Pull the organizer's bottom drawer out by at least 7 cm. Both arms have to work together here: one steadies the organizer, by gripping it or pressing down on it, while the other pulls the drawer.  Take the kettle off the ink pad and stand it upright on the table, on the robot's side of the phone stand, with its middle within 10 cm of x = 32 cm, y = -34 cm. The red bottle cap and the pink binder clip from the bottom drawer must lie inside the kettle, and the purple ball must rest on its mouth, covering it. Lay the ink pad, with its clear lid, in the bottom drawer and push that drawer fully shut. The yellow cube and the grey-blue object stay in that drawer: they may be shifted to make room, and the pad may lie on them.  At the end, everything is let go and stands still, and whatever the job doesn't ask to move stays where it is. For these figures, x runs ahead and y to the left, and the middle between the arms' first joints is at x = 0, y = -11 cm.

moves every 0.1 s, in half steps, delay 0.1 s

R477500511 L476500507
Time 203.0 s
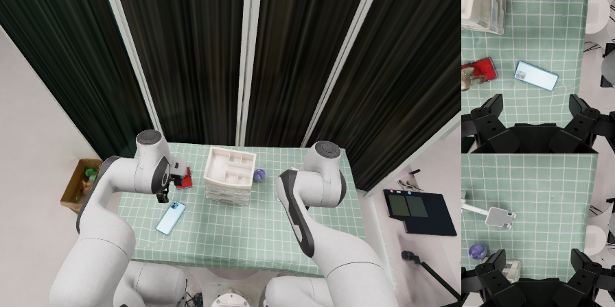C556 R568727353500600502494502400085e559643234 L442729360499600498492498400085e433643244

R453500523 L453500515
R417500543500498500500 L415500525
R401500552498496500500 L400500530
R389500559 L400500532
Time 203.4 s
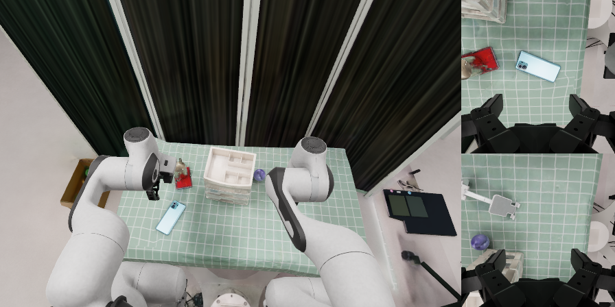C556 R553727360500600502496502400085e559640241 L428729364499600498492498400085e433641248

R389498559500498500500 L412500530
R389498559500496502500 L439500522
R389498557 L457500515
R389500559 L482500505
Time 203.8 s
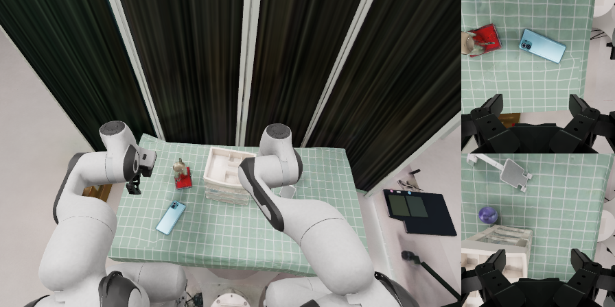C556 R532727370500600502498502400085e558637255 L414729368500600498492498400085e432639253

R388500561500498500500 L494500502
R387498559498496500500
R389498559
R391498559498496500500
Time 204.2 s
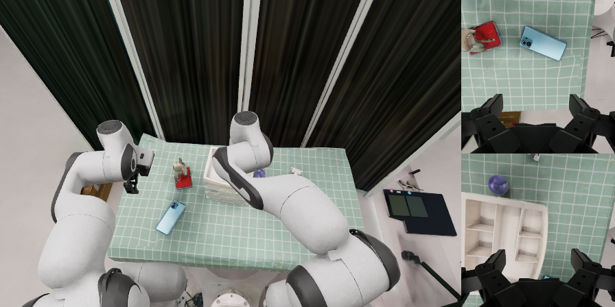C556 R506727384499600501501501400085e553636275 L413729368500600498492498400085e432639254

R391498559
R389500557500496500500
R389504559498494498500
R391522557498486500500
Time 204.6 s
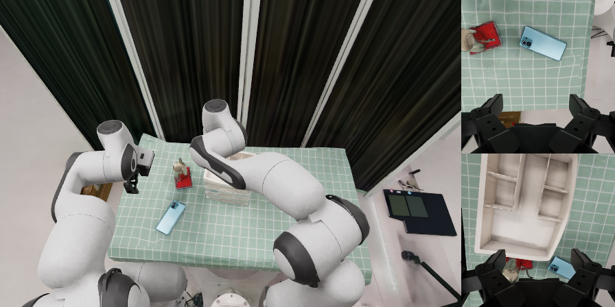C556 R482728395498600501505501400085e548642295 L413729369499600498492498400085e432639254

R395538559496476502500
R409564552496464506500
R419578547494456506500
R426590541495450508500
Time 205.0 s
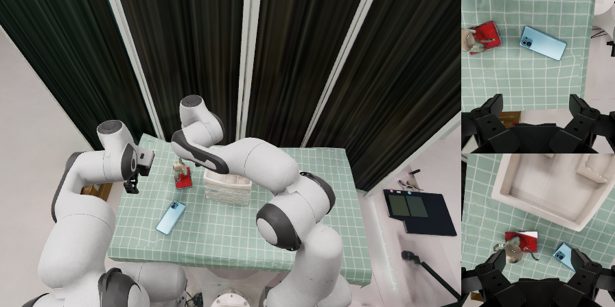C556 R463740405495600498530499405085e540654315 L413729369499600498492498400085e432639254

R428592539495446508500
R430596538495446508500
R430594538495446508500
R436584534494450506500
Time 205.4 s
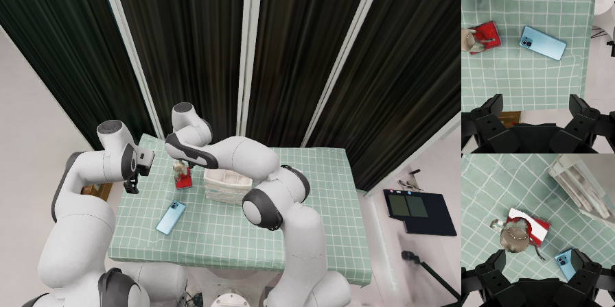C556 R448761412491599490566499425085e532672329 L413729369499600498492498400085e432639254

R444574532496456506500
R459548525496470504500
R473532518498482502500
R491508509500490500500
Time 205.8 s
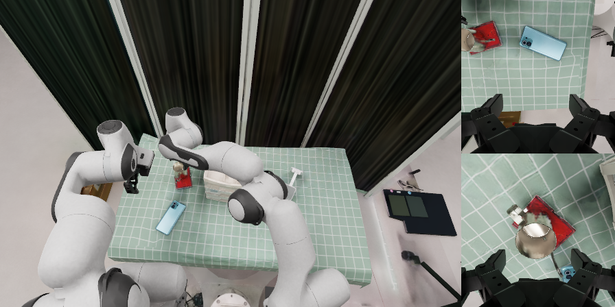C556 R439774417490599486582500443085e524690336 L413729369499600498492498400085e432639254

R496500502
hold
hold
hold
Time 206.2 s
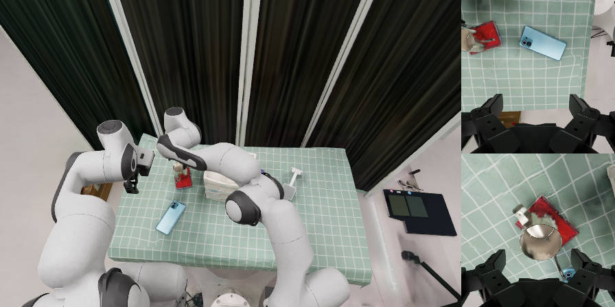C556 R438774417491599486583500444085e523693337 L413729369499600498492498400085e432639254

R504524498
R506546496
R504562498
R500560500
R498544502
